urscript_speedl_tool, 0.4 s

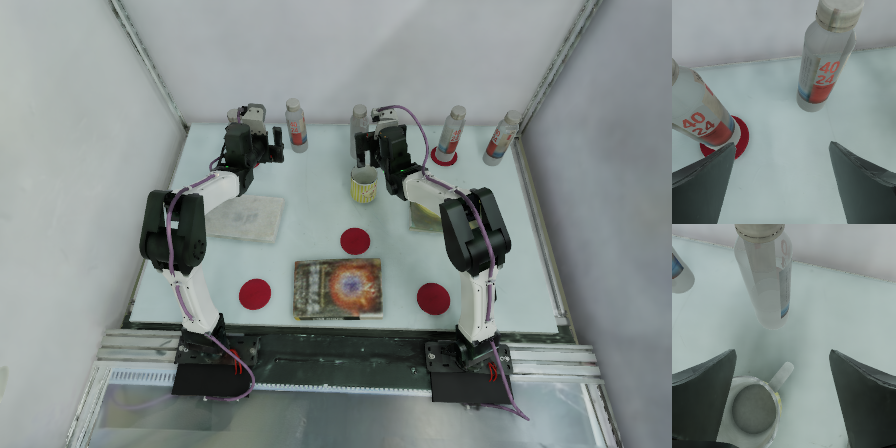R 88 808 717, -20 35 91, 98 0 21, 87. L -227 799 736, 16 33 93, 99 -1 -17, 87. Camera 950, -3 86 50, 100 3 0

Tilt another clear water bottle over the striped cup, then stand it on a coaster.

speedl(in_tool([-0.001, -0.012, 0.005, 0.03, -0.01, 0.00]), a=5) # right
rq_move(0) # right
speedl(in_tool([0.000, 0.000, 0.000, 0.00, 0.00, 0.00]), a=5) # left
rq_move(0) # left
